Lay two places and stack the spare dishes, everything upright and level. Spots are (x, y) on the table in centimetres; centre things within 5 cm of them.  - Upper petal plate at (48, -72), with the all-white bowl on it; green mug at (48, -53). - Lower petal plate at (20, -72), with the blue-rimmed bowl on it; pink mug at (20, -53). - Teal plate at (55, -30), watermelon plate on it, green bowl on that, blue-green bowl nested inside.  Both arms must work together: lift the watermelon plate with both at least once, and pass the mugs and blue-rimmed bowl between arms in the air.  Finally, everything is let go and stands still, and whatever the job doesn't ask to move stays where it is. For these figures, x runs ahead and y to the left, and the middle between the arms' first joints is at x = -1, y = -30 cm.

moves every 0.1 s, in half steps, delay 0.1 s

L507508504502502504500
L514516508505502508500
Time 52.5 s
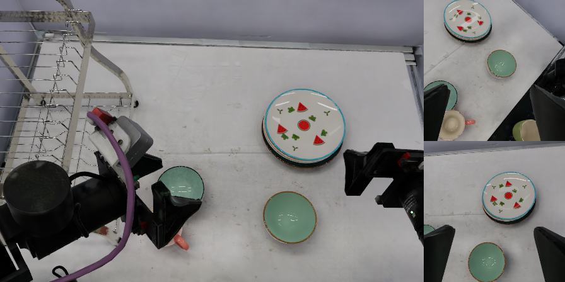C565 R564632306492531595599517503091 L488626292578530556563474427092

L529534518513506517460
L543550529519508526460
L556560539528510531460
L561560546533512534486
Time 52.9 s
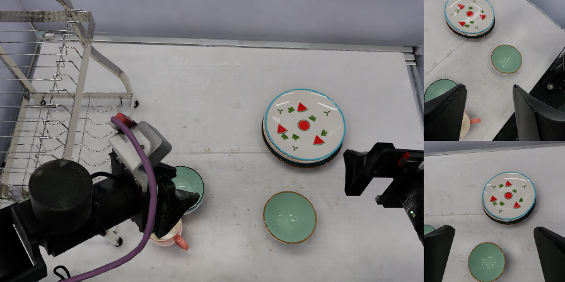C565 R564632306492531595599517503091 L492632294576535554562481424052

L548538541531510526491
R503508507496500502500 L550534542532510524500
R505518510493500503500 L548526541536510522500
R506520513492500505500 L545522534534510518500
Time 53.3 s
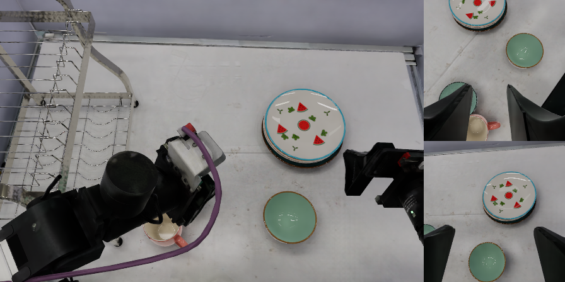C565 R564632306492531595598517502091 L500643299572544553559500419041

R507540523484496507500 L550536537532510524500
R508554533478492513500 L552540541534510525500
R507554535478492513500 L546530537530510520500
R502562539476488513500 L547534538530510523500
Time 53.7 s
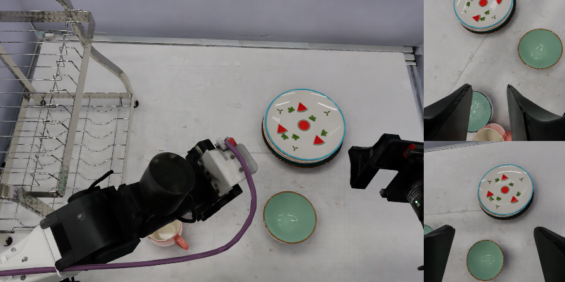C565 R568638309495539592598521497091 L507651303569547554553518417041

R496562542475482515500 L547532538530510523500
R499560541476482516500 L547528535530510520500
R507566546475486518460 L550536537530510523500
R503566546475484518460 L549538539530510523500
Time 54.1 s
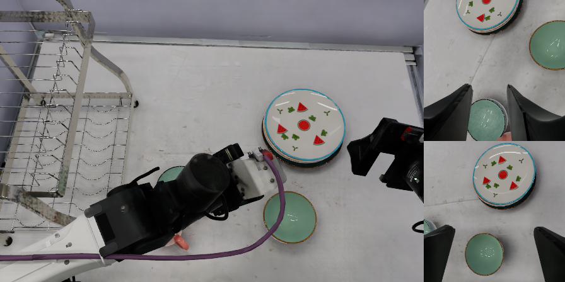C565 R571649315490552585596528494086 L513659308566551555545533417041

R504558544480484518460 L548534536530510523500
R507556546481484516486 L550538537530510523500
R509560547480484518490 L550536537531510526500
R508552545483486516500 L548530536529510522500
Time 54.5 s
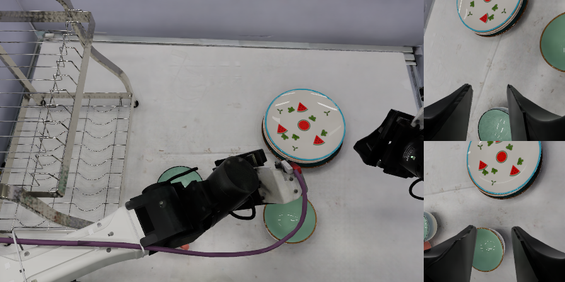C565 R574662322482565574593536490041 L520668312561554558534547419041

R512556547481486516500 L550530537530510523500
R513556548481486516500 L553524539531512521500
R513546548483488516500 L553512539532510517500
R516542551483488516500 L560510541532512517500
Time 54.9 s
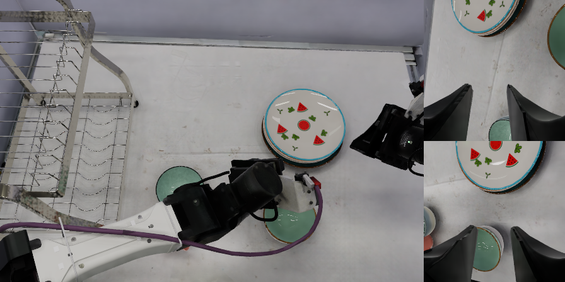C565 R577674328474575561589542486040 L526679316555559559520560422041

R516538551485488517500 L563506543534512518500
R515534549485490517500 L562500540533512515500
R515544544480490518500 L562506540534510518500
R515550542477490519500 L561510539533510520500
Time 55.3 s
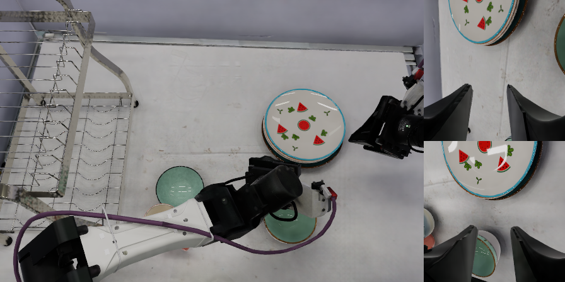C565 R581684336467579551586547482040 L533687321551560562506569428041

R514544539480490518500 L558506540532510517500
R515548537477490519500 L558510540531510519500
R514548534476490521500 L556510539531510519500
R513544536477490519500 L558508540531510519500
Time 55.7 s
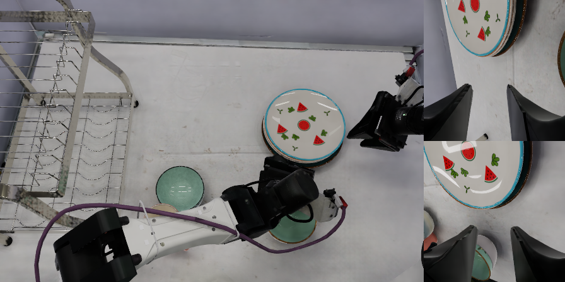C565 R584695343460583539583551476040 L539695325547559566492577436041

R506526518483492516500 L545494530524508510500
R502520508485492514500 L538492526523506509500
R500508507487492513500 L535484523520506505500
R504508516489494514500 L539484524520506505500
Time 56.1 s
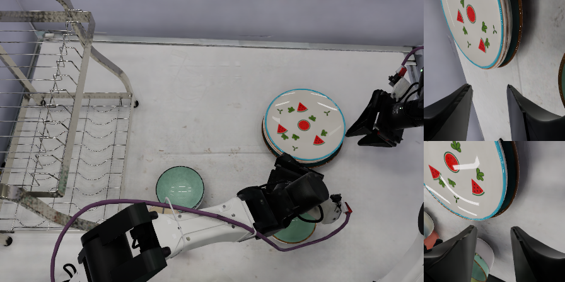C565 R586703348455584529580553473040 L544700328544559568481580444041

R504514512489494514500 L537490520519504504500
R500514500487496513500 L532492517516504505500
R497504498490496513500 L527486514513502501500
R497498501493496512500 L524482514512502500500
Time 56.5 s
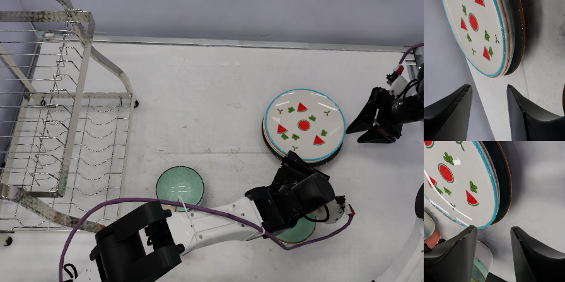C565 R588707351452584525579554470040 L547703330542557570474582449041

R498496503494496510500 L524478514513502498500
R499500502494496510500 L527482514513502498500
R499502502491496511500 L527486514512502500500
R497498498494496510500 L523484512510500499500
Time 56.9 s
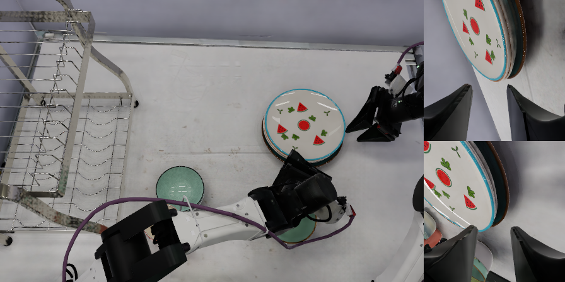C565 R589709352450584522578554469040 L549704332542556571471583451041

R498492496497496510500 L520480510509500496500
R494488491497496510500 L515476507508500495500
R495486492498498508500 L515474507506500494500
R494486494499498509500 L513474506506498494500
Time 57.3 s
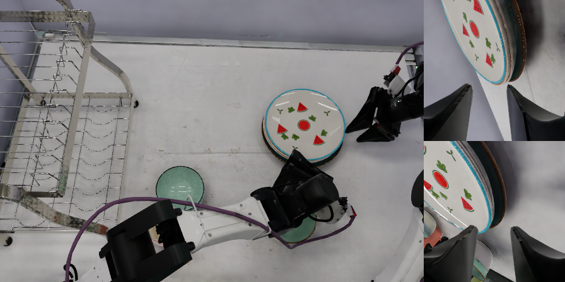C565 R589710353449584520578555469040 L550705332541556572470583453041

R494488494500498507500 L513476506506498494500
R496490495499498506500 L511478504506498494500
R497492498 L508488502
R497494498 L503498502
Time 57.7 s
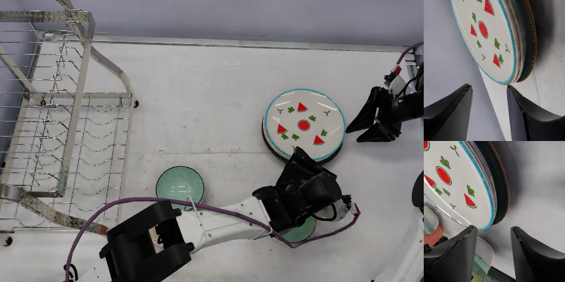C565 R589709352447583519577556469040 L551702333542554573472584454041

hold
hold
hold
hold
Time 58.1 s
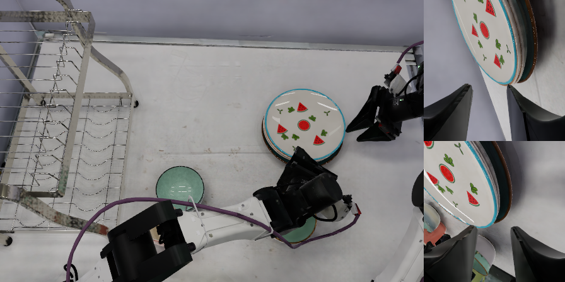C565 R588708352446582519576557469040 L551702333542553574472585455041

hold
R496510502500500500480
R491516506500500500480
R486522508500500500485
R482528510
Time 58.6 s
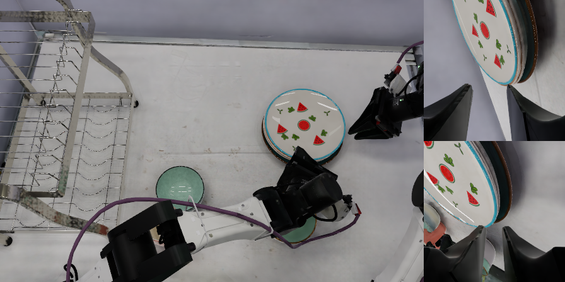C565 R588708352446582519576557469020 L551702333542553574472585455041

R482530510
R479530511
R479524511
R481522512
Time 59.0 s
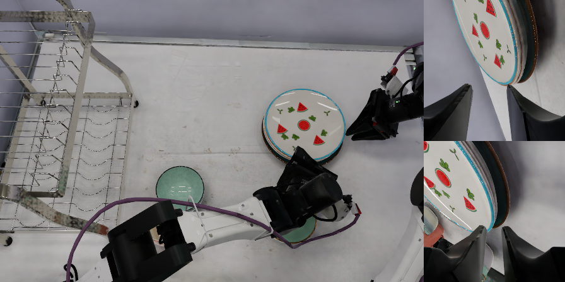C565 R587711353446582519576557470020 L551702333542553574472585455041

R481522512
R482524510
R483520509
R485516505
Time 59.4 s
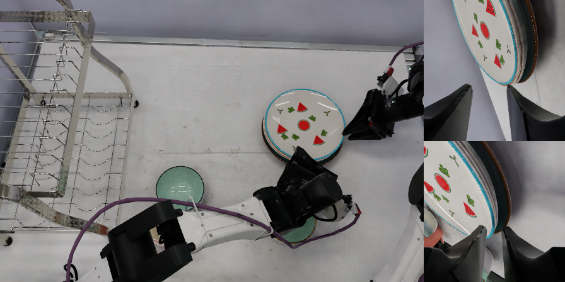C565 R586713354446582519576557470020 L551702333542553574472585455041

R488512504
R489512503
R489510503
R489510503
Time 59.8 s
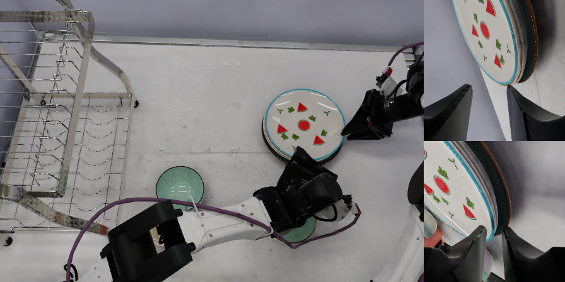C565 R586714354446582519576557470020 L551702333542553574472585455041

R489508503
R493506503
R499504502
hold
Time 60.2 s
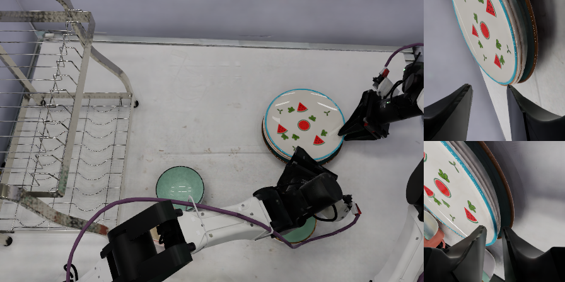C565 R584714354446582519576557469020 L551702333542553574472585455041

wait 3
R500500500
R498500499
hold
hold
R501502498500500500492
R504502498500500500492
R504502498500500500482
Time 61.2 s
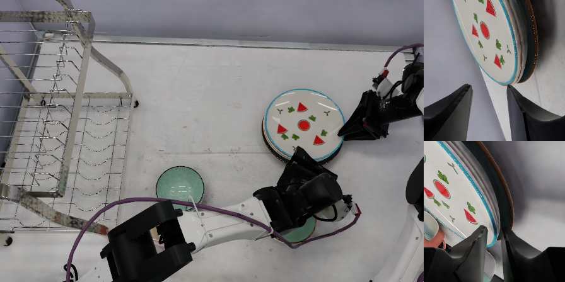C565 R584715354446582519576557469015 L551702333542553574472585455041

R504502498501500498487
R503502499501500498493
R504502500501500498495
R507500500501500498495
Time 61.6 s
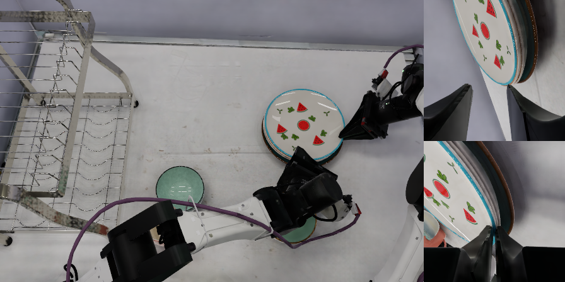C565 R584715354445582519575558469005 L551702333542553574472585455041

R507500500501500498495
R510494499
R514490497
R523482493
R532474489
R538472488
R541470487
R536474491
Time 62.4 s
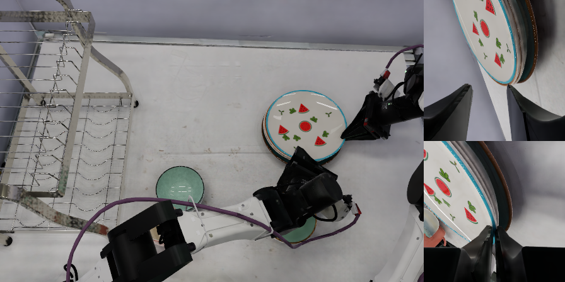C565 R585714353444581518575558469005 L551702333542553574472585455041

R531478495
R529482499503500495496
R526482499501502494496
R526484499501502494496
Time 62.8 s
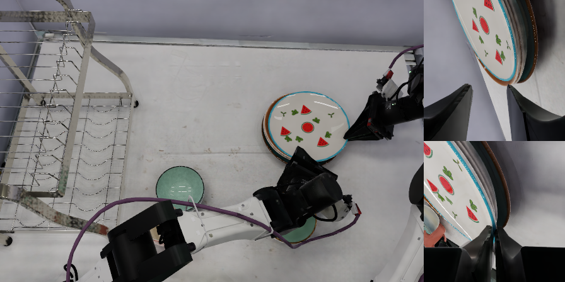C565 R586713352444581518575559469004 L551702333542553574472585455041

R521486501501502494522
R514490504503502495522
R509494505502502497519
R495494504
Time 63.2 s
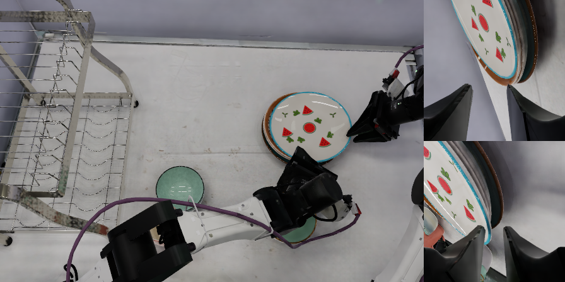C565 R589712352446582519576557468024 L551702333542553574472585455041

R488494504504498505500
R485494505506498509500
R482494506511498521500
R481496507514498532500
R481498505517498541500
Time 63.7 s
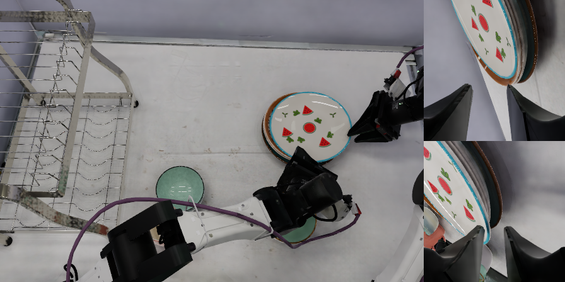C565 R590712353444580520574559468025 L551702333542553574472585455041

R479502504520496545500
R477508503516496540500
R475508503514494534500
R475504503511494525500
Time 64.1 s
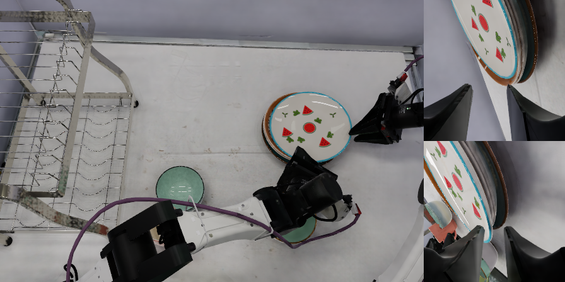C565 R590712353433570526564572471025 L551702333542553574472585455041

R477500503509494520500
R481502500505496515500
R484504500504496512500
R487506499503498511500
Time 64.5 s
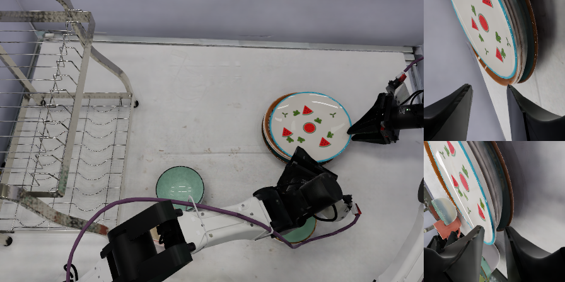C565 R588711354429565527560576474025 L551702333542553574472585455041

R487506499504498509500
R487506499502498508500
R489504498501498505500
R495502501
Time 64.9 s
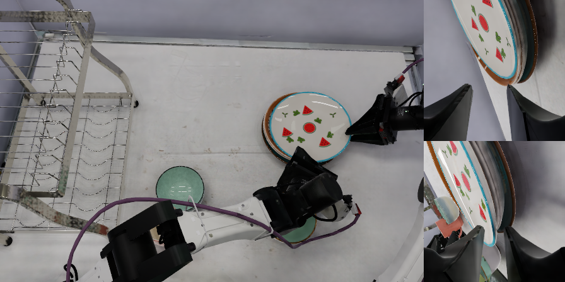C565 R587712354427563527558578476025 L551702333542553574472585455041

R496500500
hold
hold
hold
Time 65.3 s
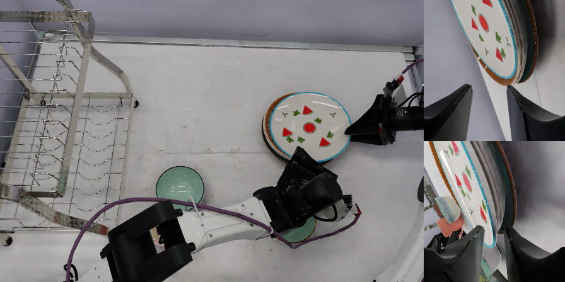C565 R587712354426561528557579476025 L551702333542553574472585455041

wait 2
R497500501503500499500
R492502505505500499500
R490504508509500501500
R488498512512500500500
R489490514512500500500
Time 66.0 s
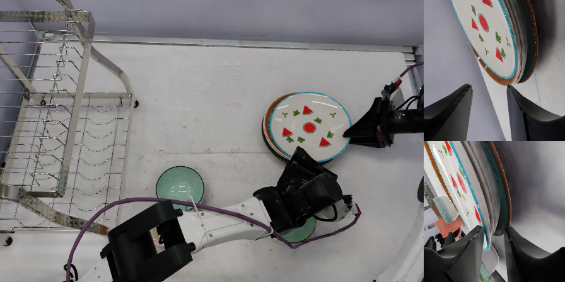C565 R587715353426561528557579477025 L551702333542553574472585455041

R490484513510500499500
R493478512508500498500
R494478510505502499500
R496478507505502499486
